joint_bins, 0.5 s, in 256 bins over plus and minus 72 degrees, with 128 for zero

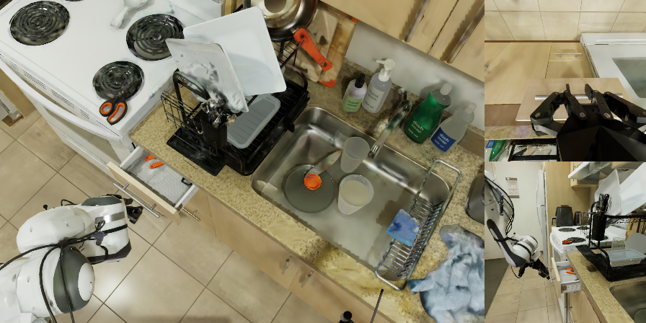R joints 12 37 -9 -117 -92 164 132, 620 25 -98, 45 -33 -83, 60 80 1, 42. Camera 112 -353 1273, 44 1 -90, -1 -100 -1

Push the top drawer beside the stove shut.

118 141 130 149 140 130 108 122
